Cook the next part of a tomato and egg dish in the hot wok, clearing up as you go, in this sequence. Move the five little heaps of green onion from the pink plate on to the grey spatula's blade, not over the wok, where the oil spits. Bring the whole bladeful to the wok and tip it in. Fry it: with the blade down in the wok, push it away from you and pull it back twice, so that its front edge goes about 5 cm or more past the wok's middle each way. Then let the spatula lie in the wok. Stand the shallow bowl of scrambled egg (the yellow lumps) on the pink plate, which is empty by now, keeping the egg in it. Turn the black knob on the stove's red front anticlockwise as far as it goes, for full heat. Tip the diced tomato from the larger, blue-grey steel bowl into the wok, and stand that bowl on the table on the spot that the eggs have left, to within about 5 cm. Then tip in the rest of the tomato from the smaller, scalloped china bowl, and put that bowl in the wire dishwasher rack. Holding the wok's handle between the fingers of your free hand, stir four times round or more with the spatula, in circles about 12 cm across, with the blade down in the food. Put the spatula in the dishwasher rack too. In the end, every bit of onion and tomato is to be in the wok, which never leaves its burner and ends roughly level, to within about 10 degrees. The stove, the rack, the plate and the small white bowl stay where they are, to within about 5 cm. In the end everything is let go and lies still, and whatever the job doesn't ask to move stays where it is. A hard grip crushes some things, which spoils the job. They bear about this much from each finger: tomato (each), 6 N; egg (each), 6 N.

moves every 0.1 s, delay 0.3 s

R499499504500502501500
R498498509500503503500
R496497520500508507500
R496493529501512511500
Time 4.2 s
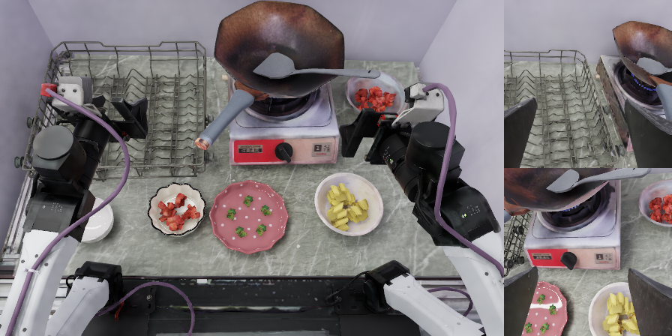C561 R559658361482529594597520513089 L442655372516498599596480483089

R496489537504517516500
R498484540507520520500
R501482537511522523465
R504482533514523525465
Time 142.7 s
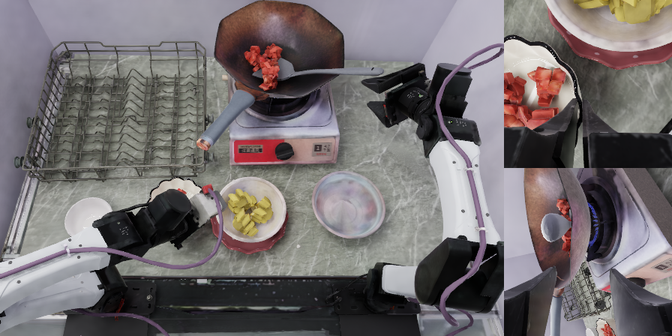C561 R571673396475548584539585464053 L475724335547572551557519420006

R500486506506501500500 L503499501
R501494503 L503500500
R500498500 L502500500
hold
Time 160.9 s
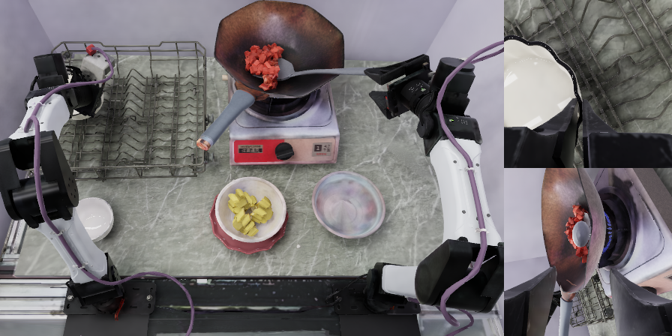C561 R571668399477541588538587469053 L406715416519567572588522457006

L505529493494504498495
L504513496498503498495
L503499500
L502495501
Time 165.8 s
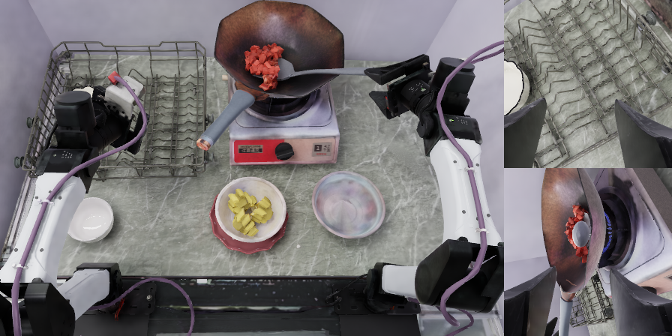C561 R571668399477541588538587469053 L440687381531546583588521456069

L516522471491496495500
L521525464490498495500
L516525470489498496500
L513522472490497497500
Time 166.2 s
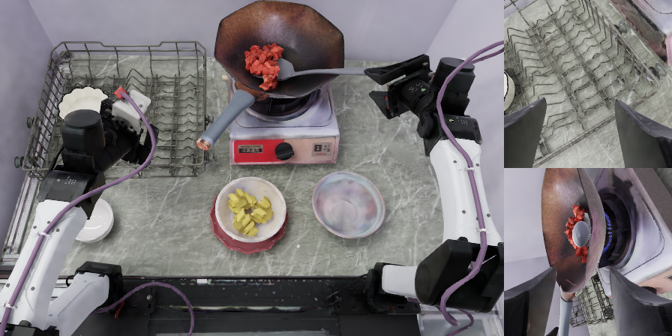C561 R571668399477541588538587469053 L448684372535539585588519456069

L513524472489496497500
L517525467489497497500
L512526473488497498500
L511518479491495498500
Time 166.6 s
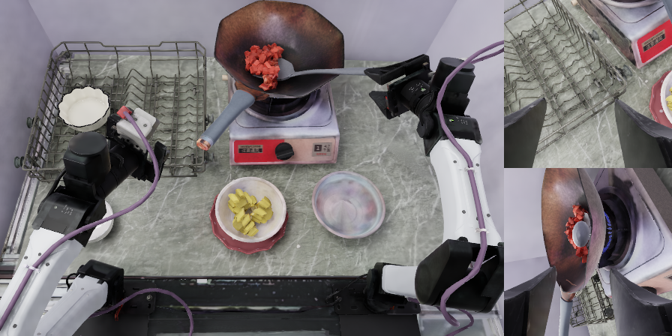C561 R571668399477541588538587469053 L456680362542532585586515452069

L514515483491494497500
L521513481492495497500
L526502490496493495500
L526491504499489494500
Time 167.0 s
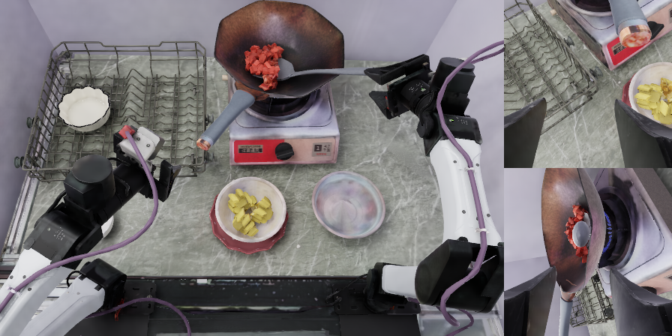C561 R571668399477541588538587469053 L464677352549526583584510447069

L522486521501485495500
L520482532502484495500
L510487529502486496500
L504493520501489497500
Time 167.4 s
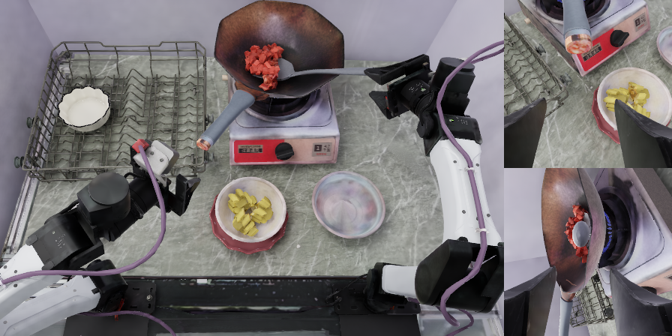C561 R571668399477541588538587469053 L474674345556522580582504442069

L499499512499492499500
L498502508498493500500
L499506507497494502500
L499507507496495502500
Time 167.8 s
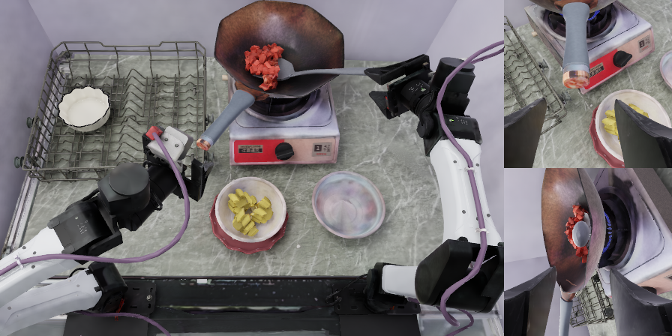C561 R571668399477541588538587469053 L479670351550517585586502449069

L499506506497496502500
L500507504497497502500
L500507501498498502500
L499505500
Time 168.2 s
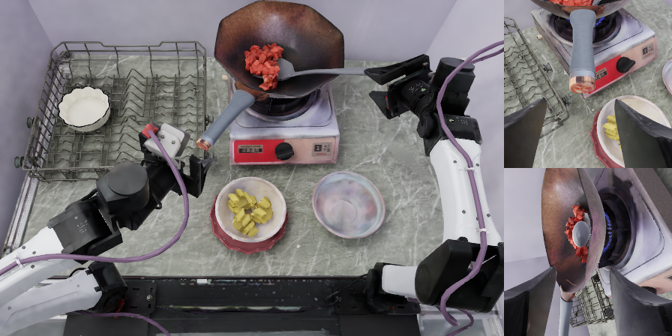C561 R571668399477541588538587469053 L478669352548516587588501452069

L499503499
L500503499
L501503499
L501502499
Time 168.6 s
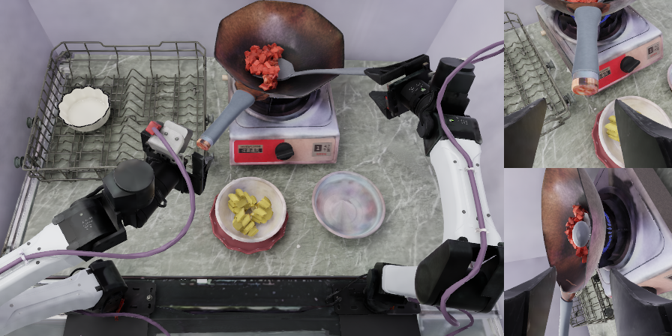C561 R571668399477541588538587469053 L478670353545518588589501455069

L501501499
hold
hold
hold
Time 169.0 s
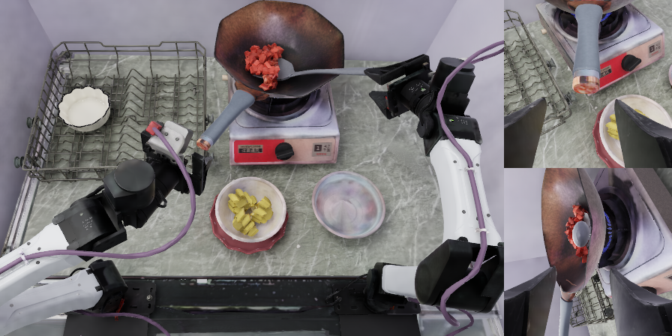C561 R571668399477541588538587469053 L478671353544518588589501455069

R499502504 L504501504
R498504509 L506503509
R495509521 L512505521500501500486
R491512531 L518505531501501499486
R493507527 L515501526502501498490
R494501528503502499491 L516495523503502497500
R497493526505503499491 L514488519505503496500
R496491528506503500493 L512485522506502495500
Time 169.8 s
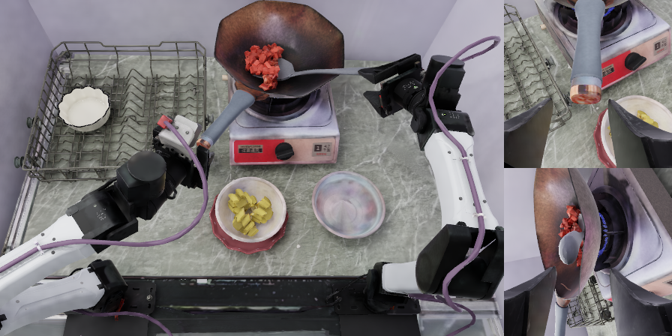C561 R569673403475545586539586467053 L481675359542523588590502456056

R498493522505502500500 L509488518505502496500
R499496519503502500500 L508489515505502497500
R499494517503502500500 L507487513505502497500
R498492517504502500500 L507487513505501497500
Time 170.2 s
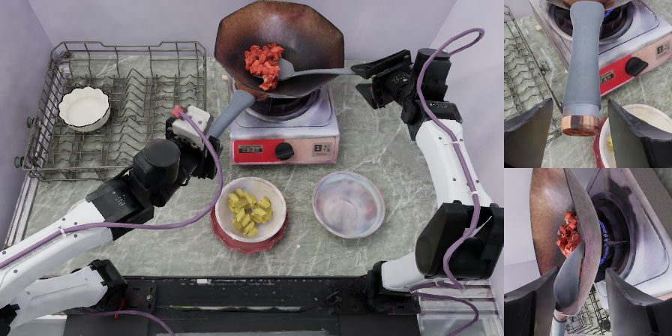C561 R567676410475544586540586467045 L484678364543524587589502455056

R497493516504502501500 L506488513505501498500
R498494514503502501500 L505489511505501498500
R499493514503502501500 L503488509505501498460
R499493514503502501500 L502487507505501498460
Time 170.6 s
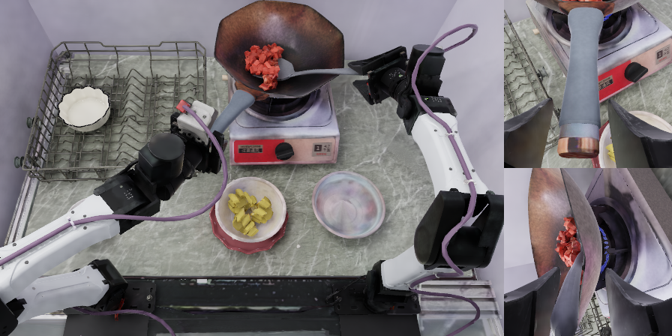C561 R566677414476544586540586467045 L486678367544523587589501455056

R499493512504502500500 L501487506505501498460
R499493510503502500500 L501487506504501498466
R498494507503502500500 L501487505504501498466
R499494506502501501460 L501487505504501498466
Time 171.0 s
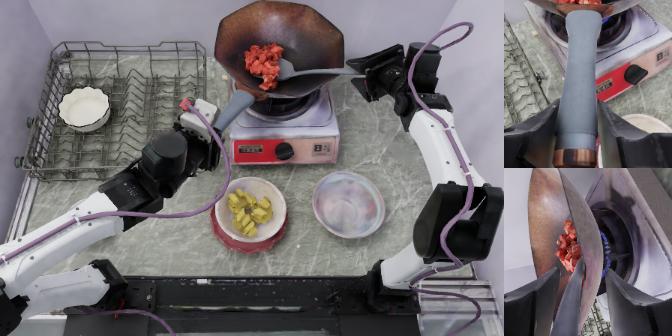C561 R566678417476544586540586467045 L487678369544523587589501454035

R499494506502501501460 L501488505504501498490
R499495505502501501469 L501488505504501498490
R500499503500501500488 L501488505504500498490
R500498503500501500488 L501488505504500498490
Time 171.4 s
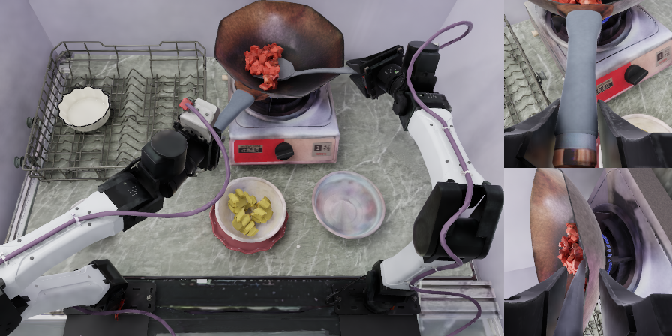C561 R566677418476543587540586469022 L487678369544523587589501454035

R500498503500501500488 L501488505504500498490
R500499503 L501488505504500498490
R500499502 L501488505504500498490
L501488505504500498490
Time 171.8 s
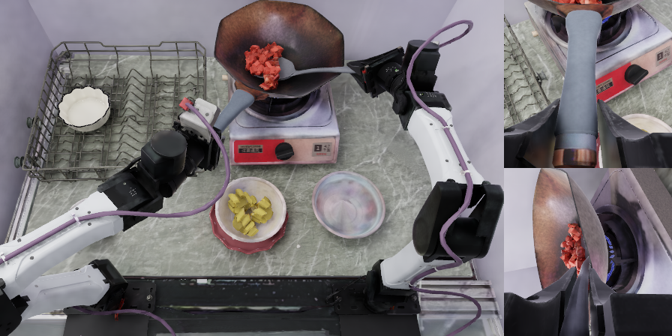C561 R566677418476542588540587469013 L487678369544523587589501454035

L501488505504500498490
L501488505504500498490
L501488505504500498490
L501488505504500498490
L501488505504500498490
R492491494498502500490 L501488505504500498490
R484482487496504499490 L501488505504500498490
R480474476492505498490 L501488505504500498490
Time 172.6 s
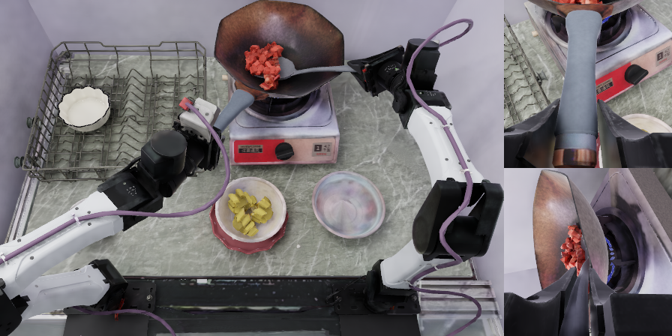C561 R566677419477542588540586469013 L487678369544523587589501454035

R479469465489505499490 L501488505504500498490
R487462453487505498490 L501488505504500498490
R493455444486504497490 L502488504504500498490
R500447443489504492490 L501488505504500498490
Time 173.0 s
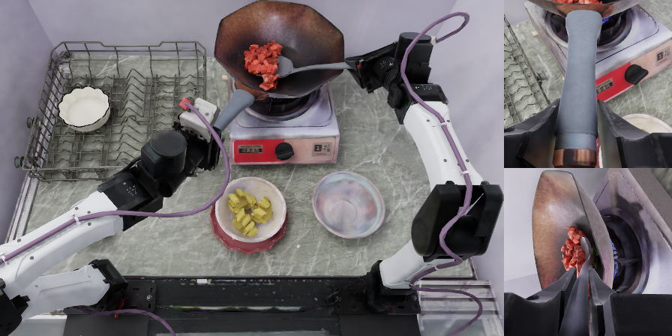C561 R563674418484547587541583463013 L487678369544523587589501454035

R506443446492504487490 L501488505504500498490
R515453455497503484490 L501488505504500498490
R524466464501501481490 L501488505504500498490
R528483477503500479490 L501488505504500498490
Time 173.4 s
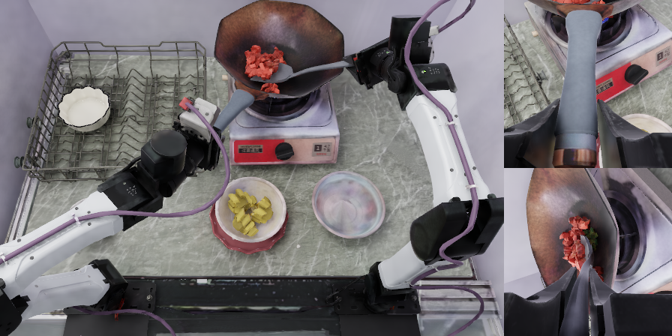C561 R559662409491558581544575451013 L487678369544523587589501454035

R528485484506499477490 L501488505504500498490
R522479494512497478490 L501488505504500498490
R519475500516496478490 L501488504504500498490
R514478510519496480490 L501488505504500498490
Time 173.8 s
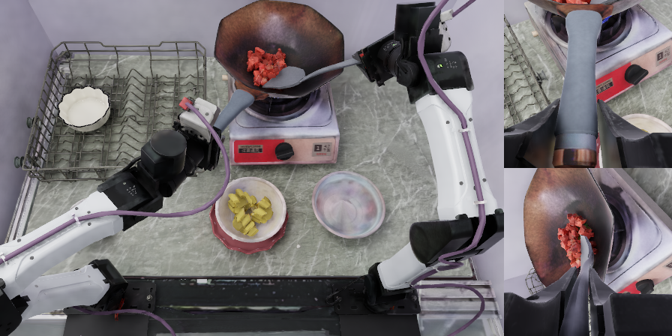C561 R562654401501559580555567450013 L487678369544523587589501454035

R509482518520496482490 L501488505504500498490
R502485525520497487490 L501488505504500498490
R499484530520498492490 L501488505504500498490
R494486532519499498490 L502488504504500498490
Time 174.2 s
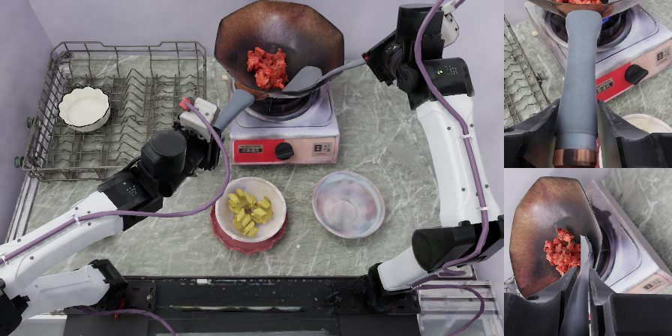C561 R566653403509552585568559457013 L487678369544523587589501454035

R489488535518500504490 L502488505504500498490
R482498533513501511490 L501488504504500498490
R476507529509501516490 L501488504504500498490
R472513517502501522490 L501488505504500498490
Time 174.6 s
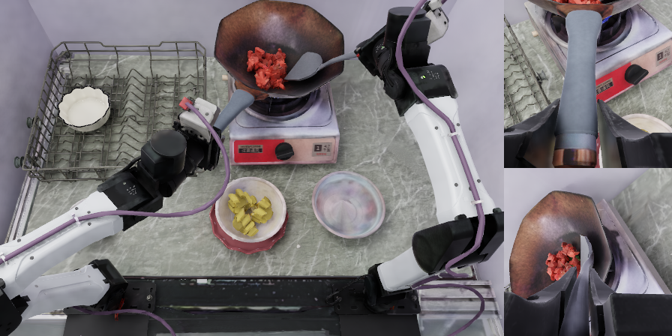C561 R564653411510540591573559465013 L487678369544523587589501454035

R471517507497500525490 L501488505504500498490
R477513492491499525490 L502488504504500498490
R479512481487497525490 L502488504504500498490
R491505468483497521490 L501488505504500498490
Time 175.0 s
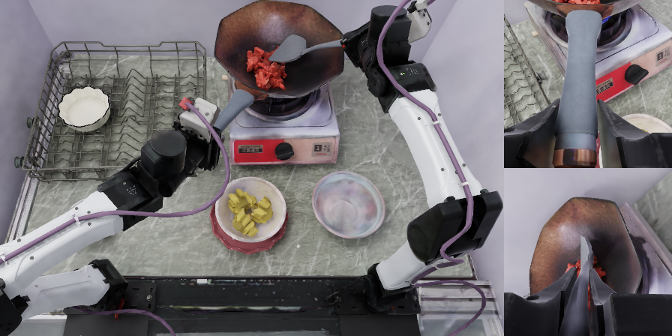C561 R557655419508536593564570468013 L487678369544523587589501454035

R496501459481495518490 L501488505504500498490
R508496453481495511490 L501488505504500498490
R519493451483496506490 L502488504504500498490
R530487453488498498490 L501488505504500498490
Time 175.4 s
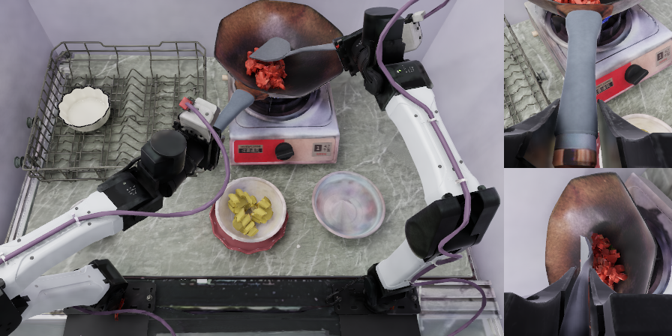C561 R553658416501546589548578460013 L487678369544523587589501454035

R534481456492499493490 L501488505504500498490
R532478461498497487490 L502488504504500498490
R531476466501496482490 L502488504504500498490
R528477476506496479490 L501488505504500498490
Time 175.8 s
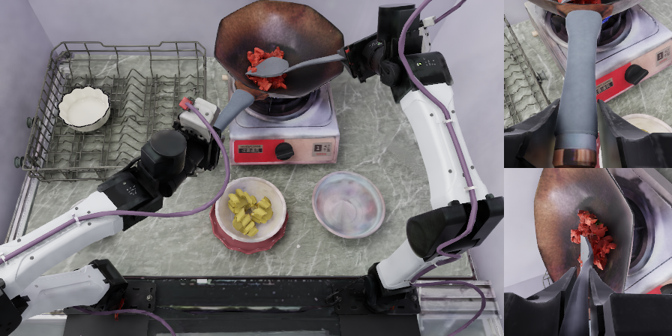C561 R556657407496558581544574449013 L487678369544523587589501454035

R528479483508496476490 L501488505504500498490
R525483492511497475490 L501488504504500498490
R521486501513497475490 L502488504504500498490
R514488512516497479490 L502488504504500498490
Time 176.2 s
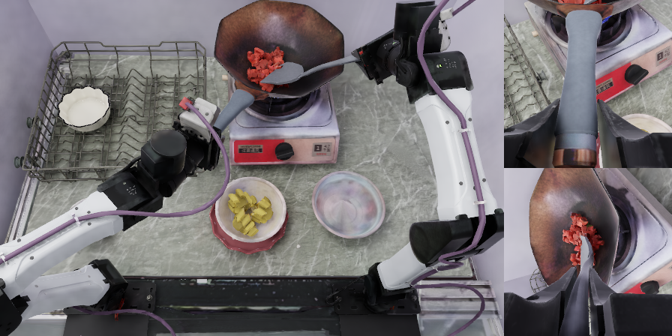C561 R561652402501557582554569452013 L487678369544523586589501454035

R509487520519496483490 L501488504504500498490
R502484526520497489490 L501488505504500498490
R499483529520498493490 L501488505504500498490
R493484531519499499490 L502489504504500498490
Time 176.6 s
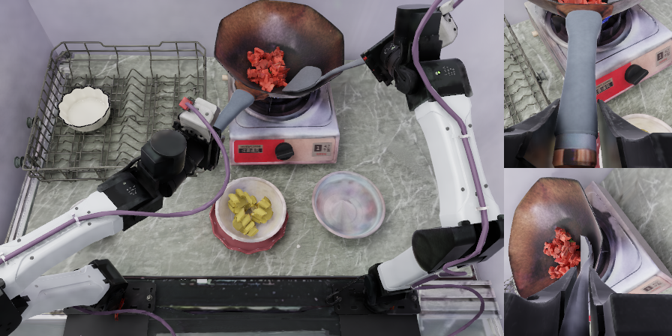C561 R566653403510551585568559457013 L487678369544523586589501454035

R487489534517500505490 L502489504504500498490
R479499532513501513490 L502489504504500498490
R474508527508501518490 L502489504504500498490
R471510514502500524490 L502489504504500498490
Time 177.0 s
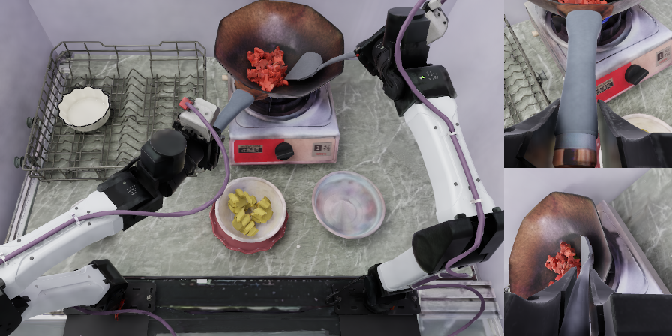C561 R564654411510540591573559466013 L487678369545523586589501454035

R469511504497499527490 L502489504504500498490
R471509489491497528490 L502489504504500498490
R472506477487495527490 L502489504504500498490
R483500466484494523490 L502489504504500498490
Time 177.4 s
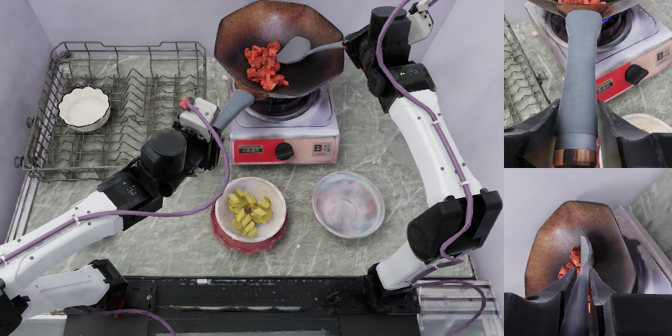C561 R559657419511537592564569465013 L487678369545523586589501454035

R490496458483493520490 L502489504504500498490
R502493454483493513490 L502489504504500498490
R512493449483492507490 L502489504504500498490
R520491449486493498490 L502489504504500498490
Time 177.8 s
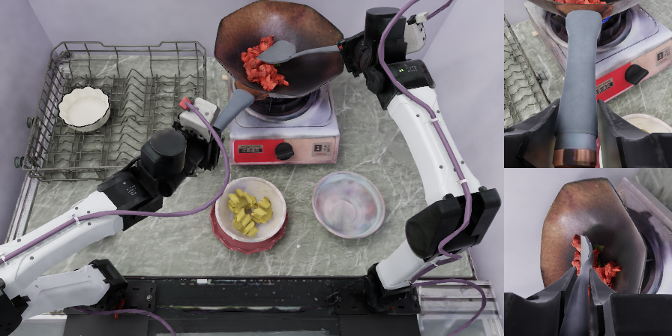C561 R555658416505547588548577457013 L487678369545523586589501454035

R525489449489493492490 L502489504504500498490
R524485457495493486490 L502489504504500498490
R525478467501493482490 L502489504504500498490
R524477477506494479490 L502489504504500498490
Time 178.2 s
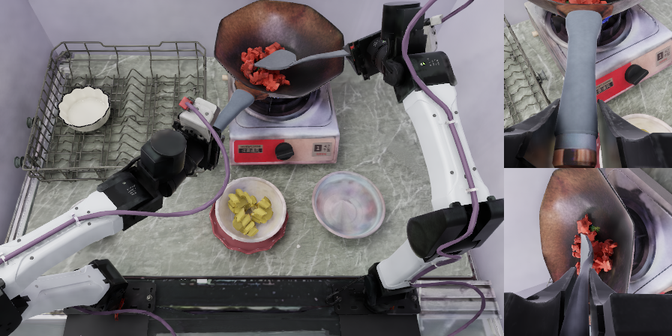C561 R558656408500557582543574449013 L487678369545523586589501454035

R523474487511495477490 L502489504504500498490
R521474497515496478490 L502489504504500498490
R517474505518495479490 L502489504504500498490
R512481514519496482490 L502489504504500498490
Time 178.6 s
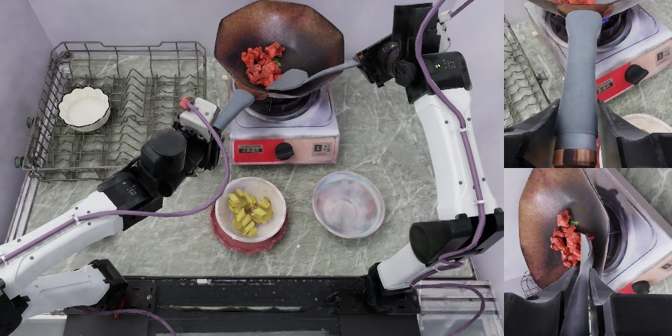C561 R562654401503560580556565449013 L487678369545523586589501454035

R507484519519496486490 L502489504504500498490
R504484518517497490490 L501489504504500498490
R503481515516498493490 L502489504504500498490
R503479511514499496490 L502489504504500498490
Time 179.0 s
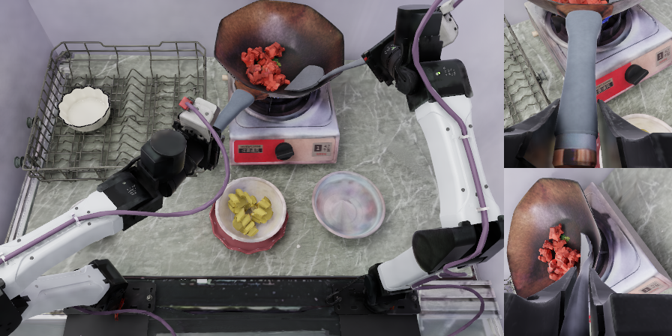C561 R566653403510551586569558457013 L487678369545523586589501454035

R502480510513500497490 L502489504504500498490
R501483508511500499490 L502489504504500498490
R500485509510500499490 L502489504504500498490
R501488509509499500490 L502489504504500498490
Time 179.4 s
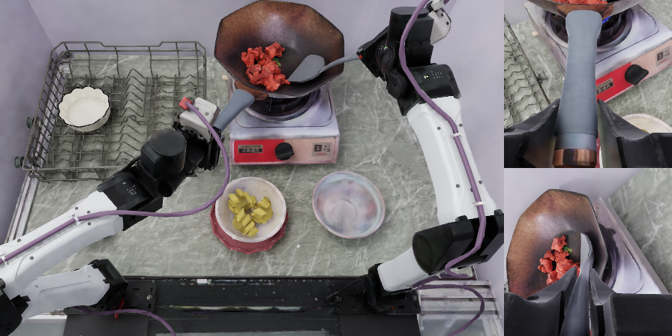C561 R566653409511543590573558464013 L487678369545523586589501454035

R501491510508500499490 L502489504504500498490
R502494508507500499490 L502489504504500498490
R503495506506500499490 L502489504504500498490
R503494503505500499490 L502489504504500498490
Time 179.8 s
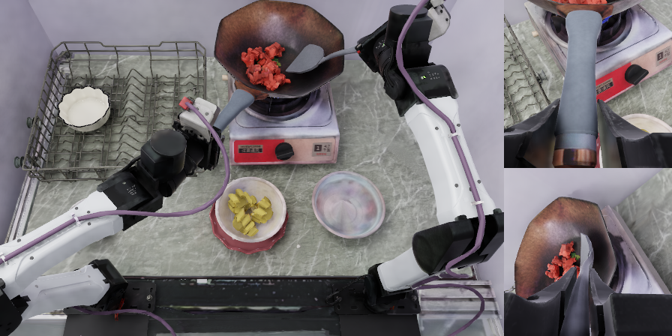C561 R564651411510538592573560467013 L487678369545523586589501454035

R504493502505500499490 L502489504504500498490
R504492502505500499490 L502489504504500498490
R504492502505499499490 L502489504504500498490
R504493501504500499490 L502489504504500498490
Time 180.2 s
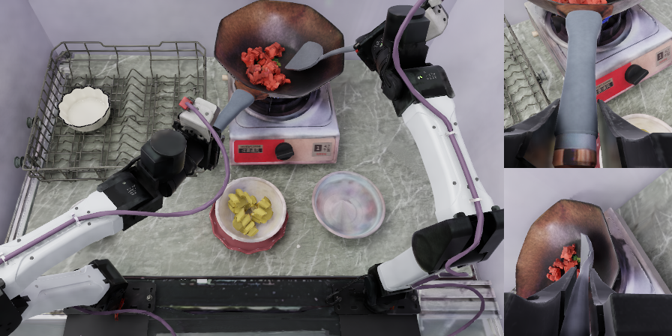C561 R564651412511537592573560468013 L487678369545523586589501454035

R503492499503499499490 L502489504504500498490
R501492498503499500490 L502489504504500498490
R501493497 L502489504504500498490
R501494497 L502489504504500498490
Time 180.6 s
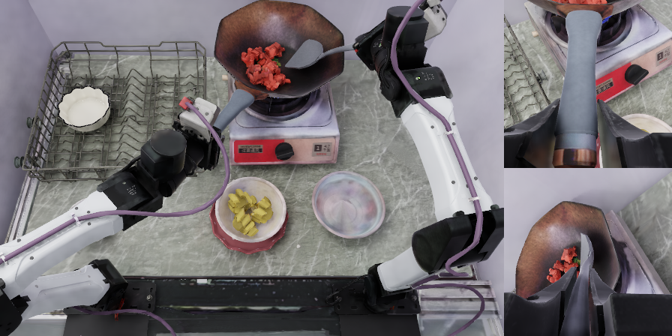C561 R564652413511535593574560469013 L487678369545523586589501454035

R501494496 L502489504504500498490
R501495496 L502489504504500498490
R501496497 L502489504504500498490
L502489504504500498490
